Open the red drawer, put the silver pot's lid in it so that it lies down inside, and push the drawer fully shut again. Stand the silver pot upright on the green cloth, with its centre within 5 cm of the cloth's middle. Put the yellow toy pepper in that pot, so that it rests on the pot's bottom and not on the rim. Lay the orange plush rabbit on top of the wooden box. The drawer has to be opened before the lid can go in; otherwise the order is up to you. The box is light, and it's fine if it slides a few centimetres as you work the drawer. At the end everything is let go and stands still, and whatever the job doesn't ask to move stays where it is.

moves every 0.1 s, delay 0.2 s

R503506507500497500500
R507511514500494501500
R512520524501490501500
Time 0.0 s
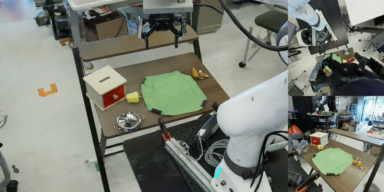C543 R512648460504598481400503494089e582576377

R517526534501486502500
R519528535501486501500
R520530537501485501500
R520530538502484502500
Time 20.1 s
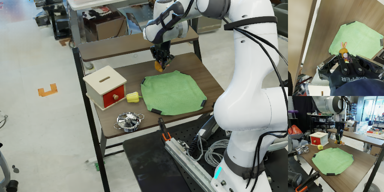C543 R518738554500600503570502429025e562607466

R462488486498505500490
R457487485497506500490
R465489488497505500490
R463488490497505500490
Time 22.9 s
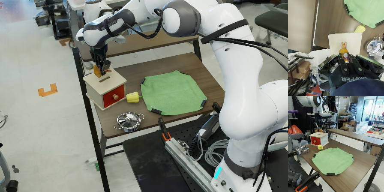C543 R450728531499600501559502419025e534616459

R496514507499503499490
R495515507499503499490
R495513508500503499490
R495510508
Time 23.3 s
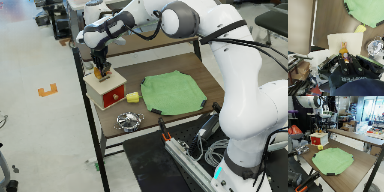C543 R450730531500600500559501419025e534617459

R495508508
R495506508
R495505508
R496505507500502499526
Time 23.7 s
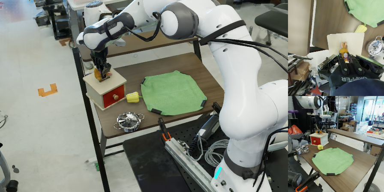C543 R450732531500600500558500419025e533619460

R497503506500502499526
R499500504500501499526
R500499502500500500518
R501497501500500500508
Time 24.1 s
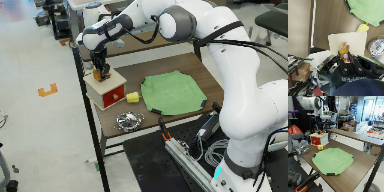C543 R449734532500600500557500418038e532621460

R501497499
R501498498
R501499498
R501499498
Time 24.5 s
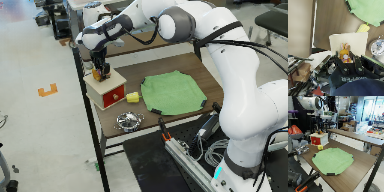C543 R449733533500600500556500417051e532622461

R501499498
R501499498
R501499498
R501499498
R501499498
R502499498
R502499498
R502499498
R502499499
R502499499
R502499500
R502499500
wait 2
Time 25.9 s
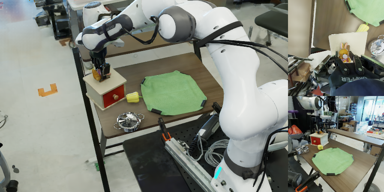C543 R449733533500600500557500417051e532622461

hold
hold
hold
R499487502500500500508
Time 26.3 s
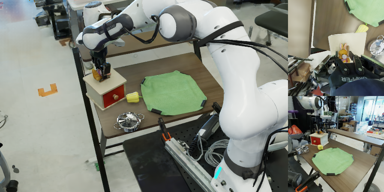C543 R449733533501600500556500417051e532621460

R500473504500500500508
R505458495500501500506
R510447485500502500500
R515461470
R520479457499503499500
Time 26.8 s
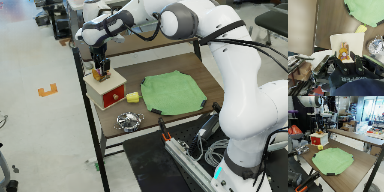C543 R449726533500600501556501417059e534617459

R522497449498503499500
R517505460499503500500
R515511462
R514513464500503502500
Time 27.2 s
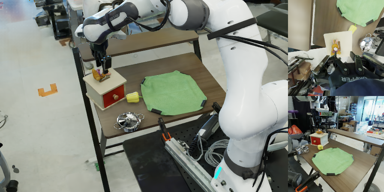C543 R453719523501600501555500417059e538606454

R514515460500503502500
R510510470500503502500
R509509469500503502500
R509509468501503502500
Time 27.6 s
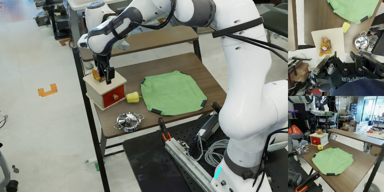C543 R457724511502600500554499416059e540601450

R510511463501503502500
R507508471
R507508470
R507509469502502502500
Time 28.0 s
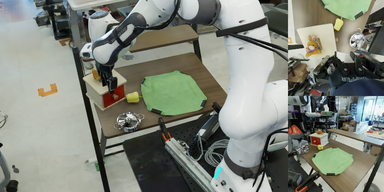C543 R460728501502600499552498415059e541597447

R508511465502502502500
R505508474502502502500
R505509474
R504509477502502502500
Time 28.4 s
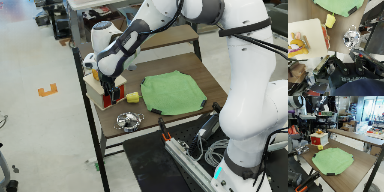C543 R463733490502600499551498414059e542594444

R504509477502502502500
R503508479502502501500
R500505486502502501500
R497505492502502502500
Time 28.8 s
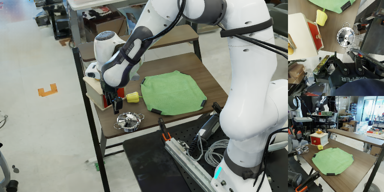C543 R466737480502600498551498414059e542593442

R495505498502502502500
R495506501503501502500
R494507502503501502500
R493507503502501502500
